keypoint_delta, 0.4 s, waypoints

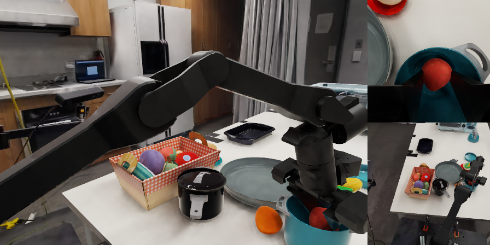R 258 308 388, 29 95 11, 37 0 -93, 37. Camera 367, -1 27 96, 100 3 0

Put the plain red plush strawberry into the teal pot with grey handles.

R504512503502500494498500502
